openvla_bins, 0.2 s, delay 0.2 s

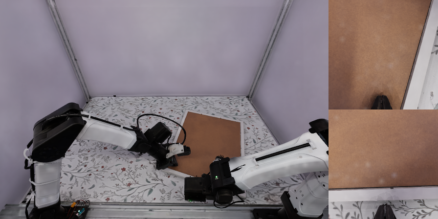R 187 291 599, 17 35 92, 93 24 -27, 0. L 48 240 688, 62 60 50, 0 64 -77, 0. Camera 650, -2 -77 -63

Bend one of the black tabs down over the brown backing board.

128 128 128 127 128 129 0 128 127 128 128 128 127 0
